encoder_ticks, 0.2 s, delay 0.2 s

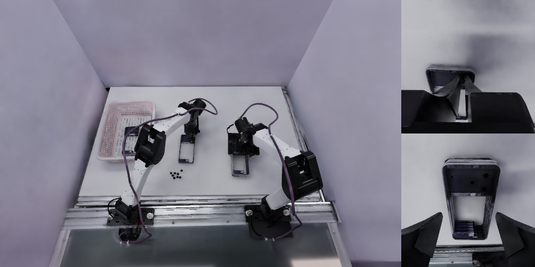R joints 20 88 59 -46 6 23, 267 -209 65, 26 -1 -97, -6 -100 -1, 91. L joints -34 138 118 -59 -8 -34, 407 33 20, 25 1 -97, 0 -100 -1, 9. Camera -158 5 961, 52 -2 -85, -3 -100 1
2274,3054,2716,1522,2113,2309,91,1660,3619,3396,1382,1954,1664,9

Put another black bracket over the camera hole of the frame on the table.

2274,3054,2716,1522,2113,2309,92,1660,3619,3396,1382,1954,1664,24
